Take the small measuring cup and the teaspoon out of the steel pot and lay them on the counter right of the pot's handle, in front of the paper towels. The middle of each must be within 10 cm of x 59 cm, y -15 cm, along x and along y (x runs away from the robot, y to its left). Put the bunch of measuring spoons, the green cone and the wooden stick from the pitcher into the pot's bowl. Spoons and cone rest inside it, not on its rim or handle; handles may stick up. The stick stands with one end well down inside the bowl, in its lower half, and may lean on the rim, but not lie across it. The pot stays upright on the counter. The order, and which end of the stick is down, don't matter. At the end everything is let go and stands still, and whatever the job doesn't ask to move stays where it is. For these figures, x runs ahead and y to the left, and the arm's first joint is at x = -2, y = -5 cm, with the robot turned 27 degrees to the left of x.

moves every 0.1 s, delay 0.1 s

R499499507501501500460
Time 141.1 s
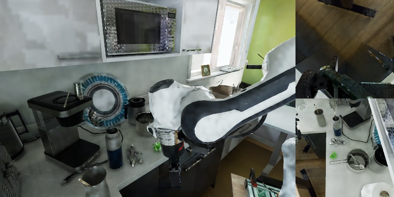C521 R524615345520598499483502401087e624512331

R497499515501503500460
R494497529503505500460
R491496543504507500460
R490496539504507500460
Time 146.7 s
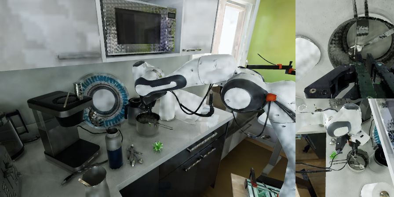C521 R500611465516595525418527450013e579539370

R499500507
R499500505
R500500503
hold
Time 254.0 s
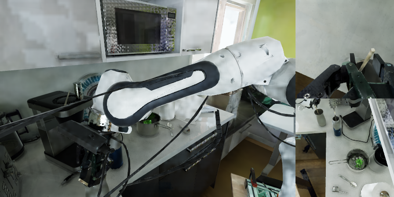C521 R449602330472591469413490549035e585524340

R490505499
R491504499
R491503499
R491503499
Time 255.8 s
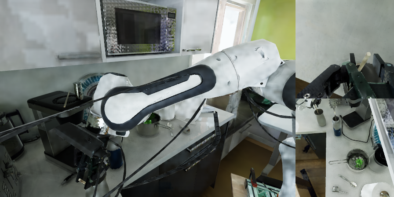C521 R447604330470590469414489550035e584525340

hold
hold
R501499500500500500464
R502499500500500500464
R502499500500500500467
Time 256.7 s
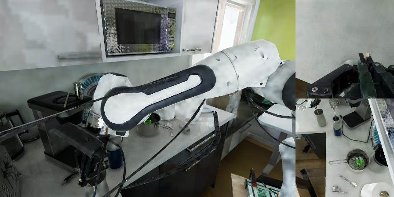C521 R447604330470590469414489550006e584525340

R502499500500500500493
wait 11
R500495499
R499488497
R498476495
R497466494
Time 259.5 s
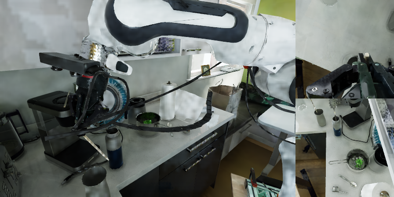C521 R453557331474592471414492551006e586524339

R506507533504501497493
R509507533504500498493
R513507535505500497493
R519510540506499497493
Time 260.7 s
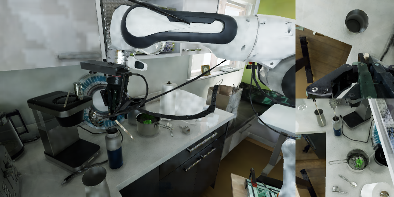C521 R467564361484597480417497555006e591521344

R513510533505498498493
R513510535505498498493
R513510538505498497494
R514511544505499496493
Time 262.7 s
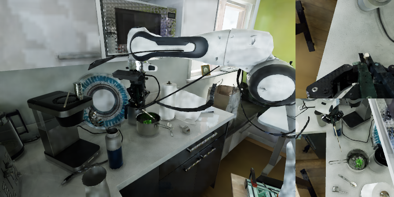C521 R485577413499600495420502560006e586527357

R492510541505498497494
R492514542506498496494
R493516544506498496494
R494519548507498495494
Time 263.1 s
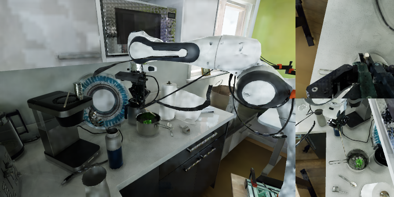C521 R487580425502600498421503561006e582532361

R493515539506498496493
R493525532505497497494
R492533526504497499493
R492532521504496499494
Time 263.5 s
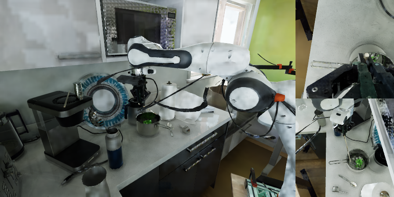C521 R488586434506600500422504562006e579537365

R494538519504496500493
R496543517503496500493
R497538513503496500493
R499539512503497500493
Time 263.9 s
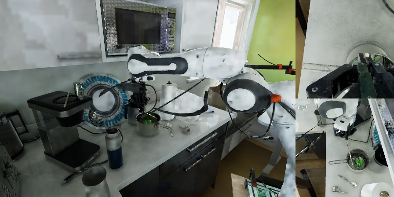C521 R488596438506600501421505562006e578538366

R499536511503497501493
R499532510503496501493
R500528508503496501493
R500522507503496501493
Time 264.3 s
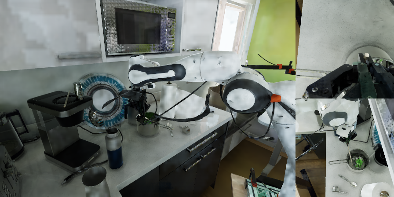C521 R488606440507600501422505562006e578538367

R499518506503496501493
R499512505503496501493
R498510505503496501493
R498509505503497501493
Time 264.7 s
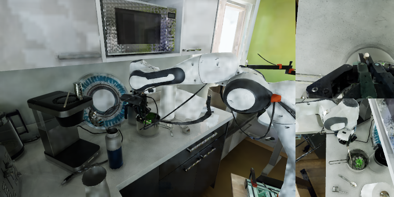C521 R489612441507600501421505562006e578538367

R498509506503497501493
R498510506503497501493
R498510506503496501493
R498508505503496500493
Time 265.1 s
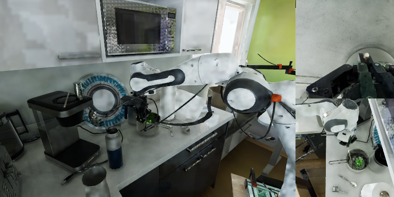C521 R489614441506600501422504562006e579538367

R497506503502496500494
R497504503502496500494
R497504502502496500494
R497504502502496500494
R497504502502497500494
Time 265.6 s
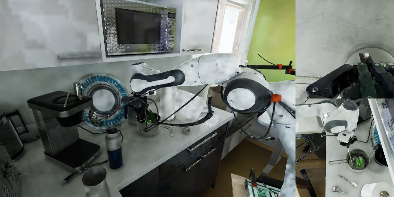C521 R490615442506600502421504561006e579538367

R497503502502497500494
R497502502
R497501501
R497500500
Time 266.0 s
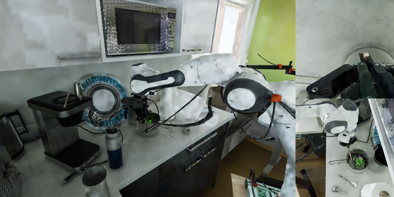C521 R489616442506600503420503560006e579538367

R498500500
hold
hold
hold
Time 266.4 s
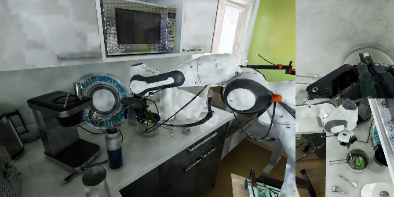C521 R489616442506600504419503559006e578538366

hold
R500500501500501500528
R500500501500501500528
R499500501500501500527
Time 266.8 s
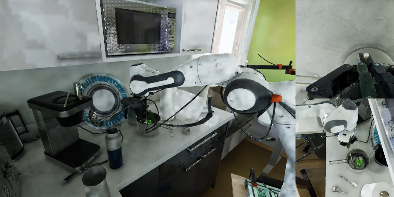C521 R489616442506600504419503559011e578538366

R499500501500501500518
R499500500500500500509
hold
hold
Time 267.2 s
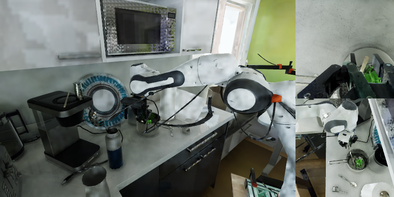C521 R489616442506600504419503559034e578538366

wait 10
R499492501
R498485500
R498469499
R500457498
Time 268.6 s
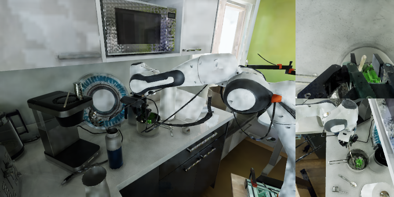C521 R488614442506600504419502559034e578538366

R500447498
R501443498
R501450499
R501460500
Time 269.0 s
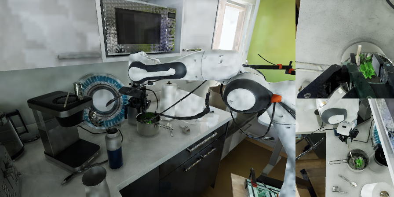C521 R488599442505600504419502559034e578538366

R501478502
R500492503
R501500503
R502503503
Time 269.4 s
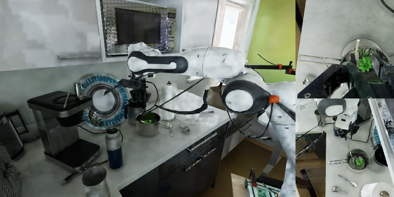C521 R487590441505600505419501559034e577539367

R503502502
R503500502
R503498501
R502498501
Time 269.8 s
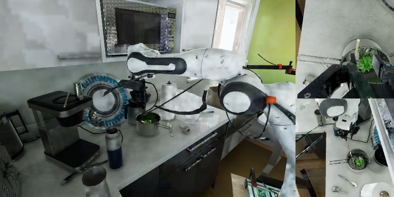C521 R488591442507600505419503559034e577540368

R500499499
hold
R498501498
R498501498
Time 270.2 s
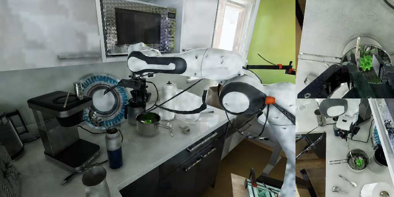C521 R488591442507600504420503559034e577540368

R499501498
hold
hold
hold
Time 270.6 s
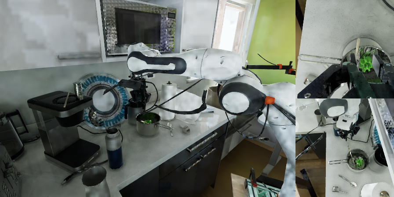C521 R488591442507600504420503559034e576541368

hold
hold
hold
hold
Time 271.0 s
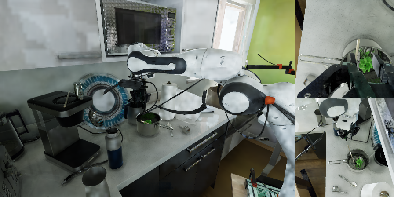C521 R488591442506600504420503559034e577541368

hold
hold
hold
hold
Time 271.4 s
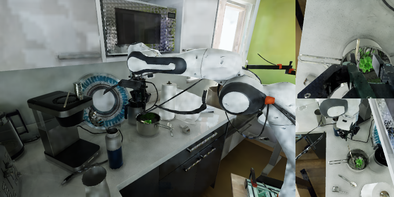C521 R488591442506600504420503559034e577541368

hold
hold
hold
hold
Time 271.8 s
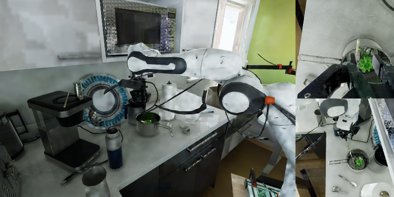C521 R488591442506600504419503559034e577541368

done
